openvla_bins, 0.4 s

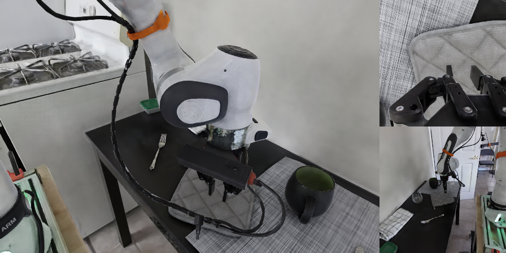R 71 163 566, -2 84 55, -87 -28 40, 30. Camera 507, 0 -84 -54

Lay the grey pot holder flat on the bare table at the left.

100 111 155 127 118 121 92
